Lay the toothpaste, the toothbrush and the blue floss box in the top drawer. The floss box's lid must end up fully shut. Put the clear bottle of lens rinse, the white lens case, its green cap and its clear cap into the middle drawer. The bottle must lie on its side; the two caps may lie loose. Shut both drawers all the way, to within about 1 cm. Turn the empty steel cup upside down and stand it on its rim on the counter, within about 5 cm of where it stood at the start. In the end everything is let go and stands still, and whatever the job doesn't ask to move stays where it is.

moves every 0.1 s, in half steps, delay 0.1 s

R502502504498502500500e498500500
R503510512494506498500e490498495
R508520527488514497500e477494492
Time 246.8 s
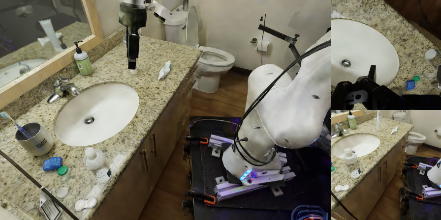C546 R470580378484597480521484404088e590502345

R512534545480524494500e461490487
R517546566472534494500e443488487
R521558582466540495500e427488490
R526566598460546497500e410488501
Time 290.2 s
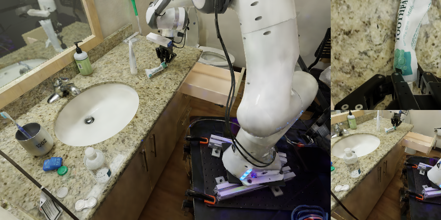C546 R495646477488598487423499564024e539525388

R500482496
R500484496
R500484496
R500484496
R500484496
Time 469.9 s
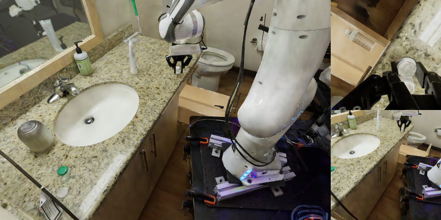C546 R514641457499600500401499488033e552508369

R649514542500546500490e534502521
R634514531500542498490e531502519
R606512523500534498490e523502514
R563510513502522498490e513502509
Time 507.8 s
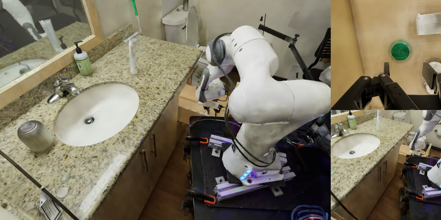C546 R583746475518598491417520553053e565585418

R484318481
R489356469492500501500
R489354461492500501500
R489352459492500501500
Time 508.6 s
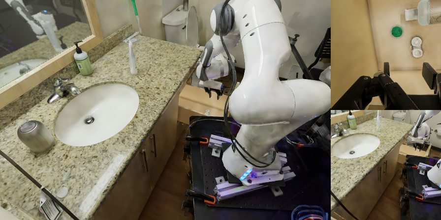C546 R580708479517598493418518554053e563553413

R490356445492498499500
R493342439492498499500
R494328431492498499500
R495366437494498498500
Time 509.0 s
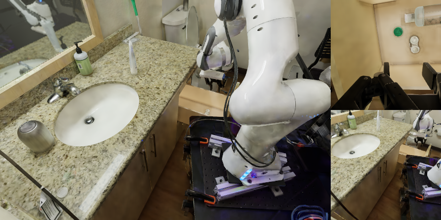C546 R578692478517598492418518554053e563540408

R496364429494498498500
R494364421494498498500
R495350415494496498500
R479342416
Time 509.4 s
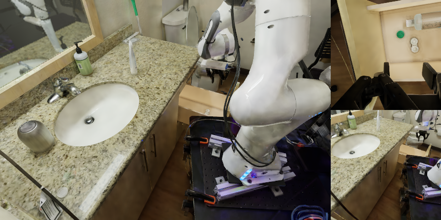C546 R576672472516598491418518554053e563525396

R484378430
R472384431498496498500
R447402437500498498500
R422410443502498500500
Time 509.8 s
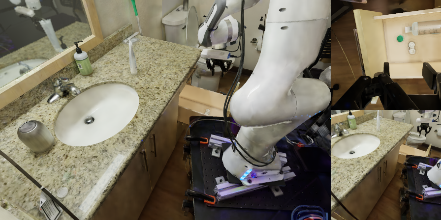C546 R572654467514599491417517553053e564514383

R420432451
R431452460
R451470466500502498500
R468482471
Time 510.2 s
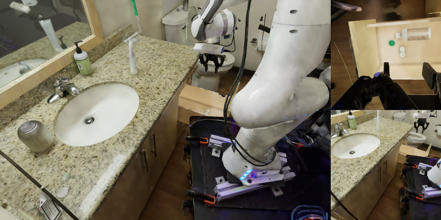C546 R560646464513599493415515551053e563509376

R480486474
R482486474498504498500
R482486476
R482484476
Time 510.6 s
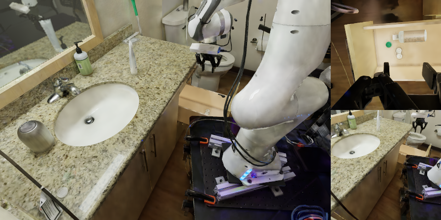C546 R556645464513599493415514551053e562509375

R480484478498504500500
R482482478
R488482479
R494482479
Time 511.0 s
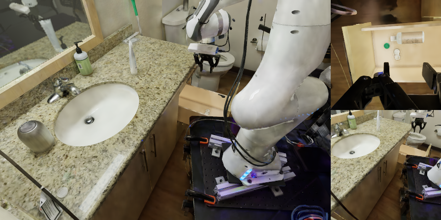C546 R553645463512599494415514550053e562509375

R496484480
R496484480
R497486482
R499490486
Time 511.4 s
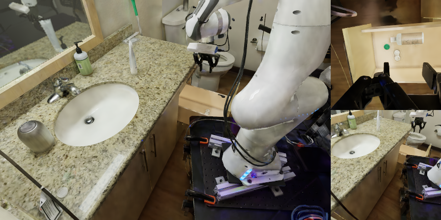C546 R552644462512599493415514551053e562508374

R503494488
R504500494
R506502499
R506502502
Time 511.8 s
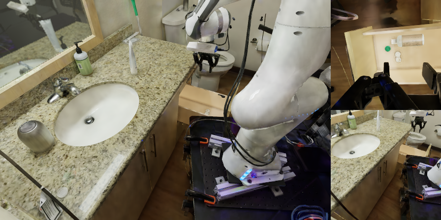C546 R552643460512599492416514552053e563507372

R504502504
R504502504
R504502504
R504502504
R504502504
R502502504
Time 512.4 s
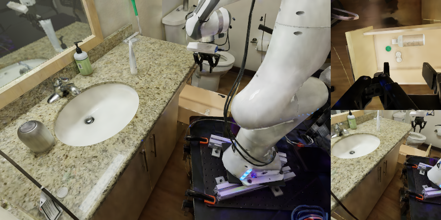C546 R552643460512599492416515552053e563507372

R500502504
R500502504
R498502504
R500502504
R500502504
R500502504
R500502504
R500502504
R500502504
R488502503e496500502
R456500500502498502500e488502499
R406498496503498506500e476502498
R345496485503496510500e462502493
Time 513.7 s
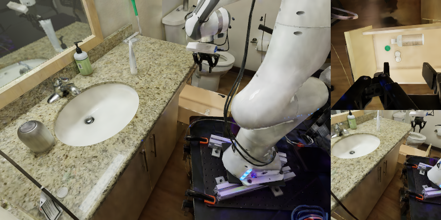C546 R550643461512599493416514552053e562507372

R282494466503496514500e447504490
R230490440502496520500e435506483
R296494449501498516500e449506488
R279492426499498518500e443506481
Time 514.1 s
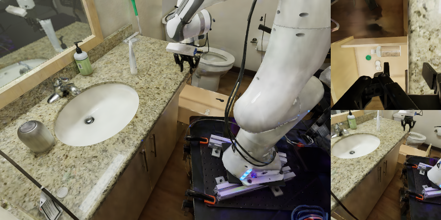C546 R521642455507600496413508549053e556507370

R256490394494498520500e438508475
R310492414495500518500e451506482
R272488369492498519500e442508471
R250484323488498521500e437508459
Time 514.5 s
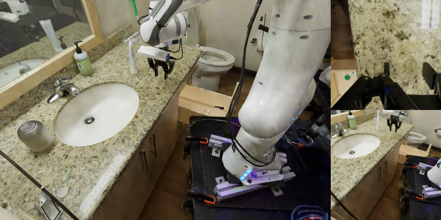C546 R488640441499600496411501547053e548508366

R307488356489500517500e450508468
R289484308487498517500e443508455
R287480262483496517500e444508445
R341486314485498513500e455508458
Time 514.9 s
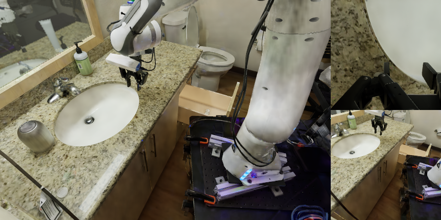C546 R456637415490599491411495544053e541508359

R337482266481498512500e454508446
R348478231477498512500e457508436
R387484294481498510500e466508451
R396480259479496508500e469508441
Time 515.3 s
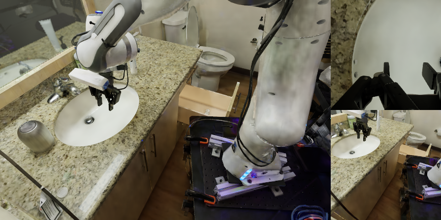C546 R432634378485597482410493542053e535509351

R413478238475498506500e471508437
R438484302480500504500e478508454
R448482283480498502500e480508448
R463482286480498500500e484508449
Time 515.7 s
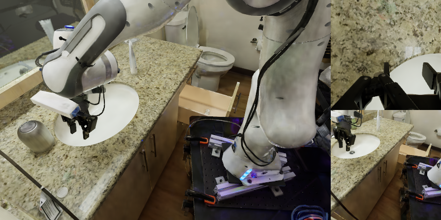C546 R420631342483595473408495540053e532509342

R472480283478498500500e486508449
R482482306480498500500e488506453
R487488362484500499500e491506465
R490494427490502499500e492506479
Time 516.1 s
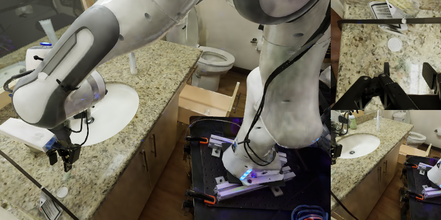C546 R418628312484592465407498537053e531510336

R490498473492504499500
R489498493494504500500
R490498495494504501500
R491498493494504501500
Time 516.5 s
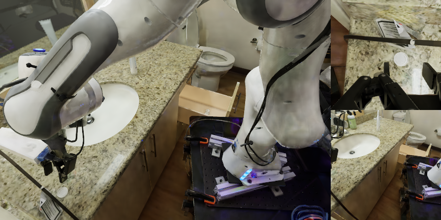C546 R418628306484592463407499537053e531510334

R491498491494502501500
R493500493
R494500496
R498500496
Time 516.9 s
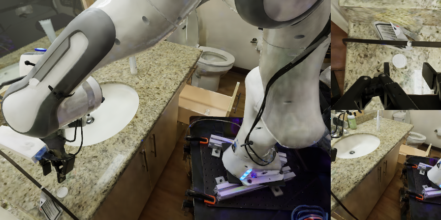C546 R417627306483591462408500540053e530510334

hold
hold
hold
hold
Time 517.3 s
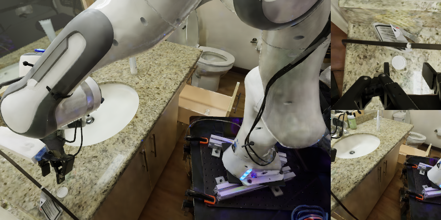C546 R416628305483591461408499539053e530511334

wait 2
R500516496
R500532494
R499556490
R495570488
